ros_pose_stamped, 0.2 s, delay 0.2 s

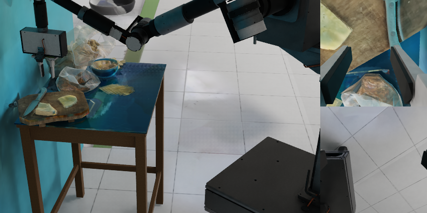R 454 -411 32, -2 0 -100, -1 -100 0, 82. L 677 679 151, 1 0 -100, 91 42 0, 33. Base. Head 31 43. Camera -711 1652 895, 58 -66 -47, -75 -66 0
right_pose: {position: {x: 0.4535, y: -0.4112, z: 0.0318}, orientation: {x: 1.000, y: -0.005, z: -0.010, w: 0.002}}
right_gripper: {position: 0.0820}
left_pose: {position: {x: 0.6774, y: 0.6788, z: 0.1506}, orientation: {x: 0.538, y: 0.843, z: 0.000, w: 0.003}}
left_gripper: {position: 0.0325}
base: {forward: 0.0000, left: 0.0000, turn_left: 0.000}
head: {pan: 0.550, tilt: 0.750}

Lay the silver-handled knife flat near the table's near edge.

right_pose: {position: {x: 0.4534, y: -0.4113, z: 0.0315}, orientation: {x: 1.000, y: -0.005, z: -0.010, w: 0.002}}
left_pose: {position: {x: 0.6901, y: 0.7081, z: 0.1551}, orientation: {x: 0.484, y: 0.875, z: 0.000, w: 0.003}}
left_gripper: {position: 0.0319}
base: {forward: 0.0001, left: 0.0001, turn_left: 0.000}
